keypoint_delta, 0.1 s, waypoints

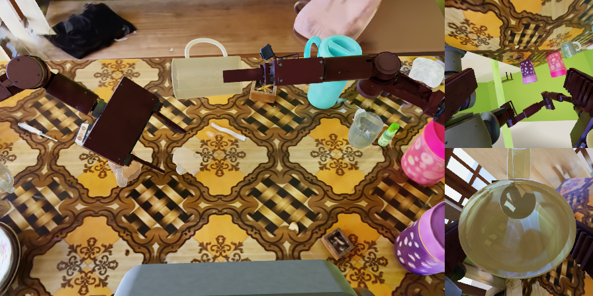R 16 533 458, -100 6 -4, 3 76 65, 73. L -114 677 376, 79 56 -25, 43 -22 88, 91. Camera 898, 0 87 49, 100 0 0

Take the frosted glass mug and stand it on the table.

R500500500500509507500491492 L462449532506440556592309536
